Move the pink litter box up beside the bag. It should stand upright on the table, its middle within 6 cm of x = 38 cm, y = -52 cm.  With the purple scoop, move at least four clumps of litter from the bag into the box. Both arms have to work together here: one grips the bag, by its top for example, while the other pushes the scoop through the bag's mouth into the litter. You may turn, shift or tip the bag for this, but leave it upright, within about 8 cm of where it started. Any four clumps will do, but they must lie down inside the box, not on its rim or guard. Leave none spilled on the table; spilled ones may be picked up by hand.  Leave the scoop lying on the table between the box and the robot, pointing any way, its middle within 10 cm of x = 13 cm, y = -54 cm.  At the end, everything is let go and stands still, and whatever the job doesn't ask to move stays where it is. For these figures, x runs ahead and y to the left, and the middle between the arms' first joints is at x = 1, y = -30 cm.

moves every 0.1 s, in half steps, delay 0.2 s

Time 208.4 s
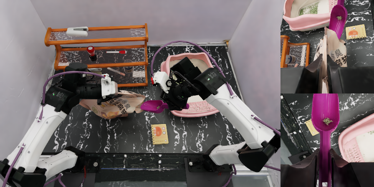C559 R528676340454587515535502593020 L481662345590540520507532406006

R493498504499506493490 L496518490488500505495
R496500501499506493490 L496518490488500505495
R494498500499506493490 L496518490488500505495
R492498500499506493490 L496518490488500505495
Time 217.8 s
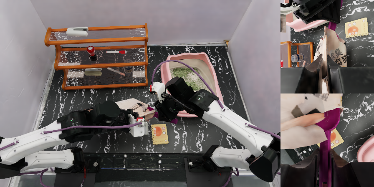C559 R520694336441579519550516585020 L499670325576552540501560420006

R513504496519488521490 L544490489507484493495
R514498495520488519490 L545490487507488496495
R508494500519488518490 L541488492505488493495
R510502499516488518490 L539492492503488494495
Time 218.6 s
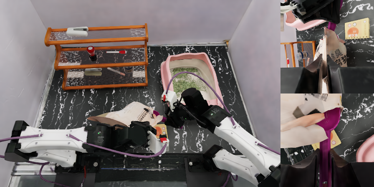C559 R526700334430567524543513589020 L509677320566554552500570428006

R504496496508492509490 L526488496496494493495
R503494497508494509490 L524486497495496491495
R503494497507494507490 L523486495495496491495
R504496499505496509490 L523486495493496490495
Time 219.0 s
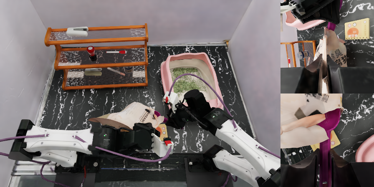C559 R527702334428565524541512590020 L511678319564554554499571430006

R504494499504496507490 L523486495493498490495
R501492499505496506490 L520482498492498488495
R499488499504496504490 L517480501491498487495
R497488500504496504490 L517478501491498487495
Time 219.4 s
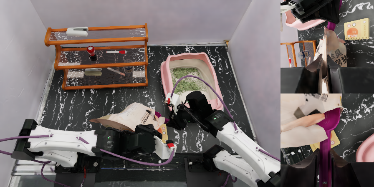C559 R529703334427563525541512591020 L512680318563555556498572431006

R497488500504496504490 L517478501491498487495
R499488499504496504490 L517478501491498487495
R499490499 L517478501491498487495
R497490497 L517478501491498487495
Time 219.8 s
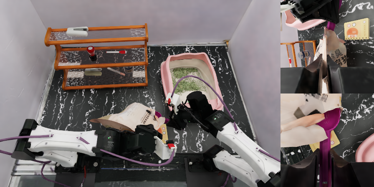C559 R529703334426563525540511591020 L512680318563555556498573431006

R496492498 L516478499491498487495
R494492497 L514480498491500487495
R496492498 L513482494492502488495
R497494500 L513486491493504490495
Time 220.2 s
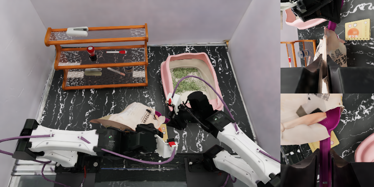C559 R529703334426562525540511591020 L513679319562554557500572431006

R499496501 L512486489495504491495
R499496501 L513488488495506491495
R499496501 L512488489495506491495
R500498503 L512490492496504493495
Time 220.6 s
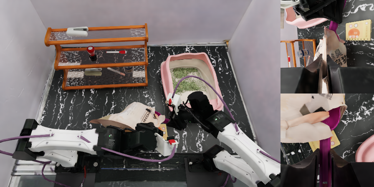C559 R528702333425561524539511592020 L513679319561554557502571430006

R500498503 L512490492496504493495
R500498503 L512490492496504493495
L510490493496504493495
L510492493496504493495
